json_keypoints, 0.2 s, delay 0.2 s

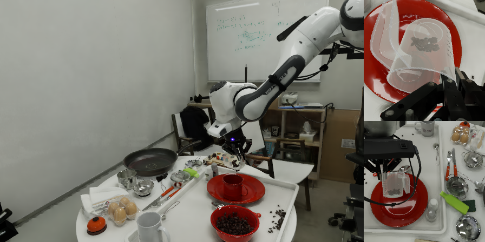R 580 -175 181, -18 -31 -93, -95 -19 25, 7. Camera 312 746 607, 50 -83 -26, -86 -50 -5
{"arm": {"points": [602.0, -137.6, 293.0, 593.0, -172.0, 177.6, 567.4, -177.1, 184.3]}}

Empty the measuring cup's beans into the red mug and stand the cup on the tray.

{"arm": {"points": [596.7, -138.4, 276.5, 585.4, -195.3, 171.0, 566.5, -198.5, 176.6]}}
